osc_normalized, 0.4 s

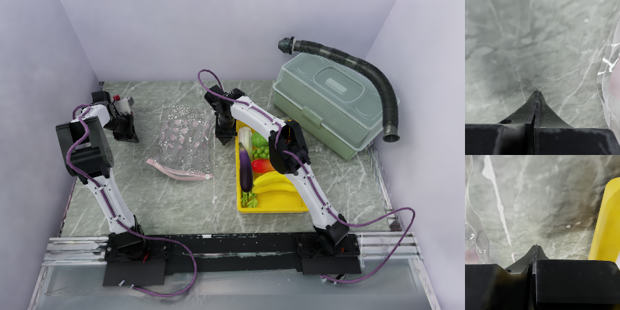R 397 28 30, 21 8 -97, -4 -100 -9, 0. L 414 369 24, 39 -26 -89, -4 -96 27, 0. Camera -206 22 942, 51 -2 -86, -2 -100 1

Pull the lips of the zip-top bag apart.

[0.000, 0.002, -0.058, 0.000, 0.021, 0.001, 1.00, -0.001, -0.001, -0.006, -0.001, 0.009, 0.000, 0.99]
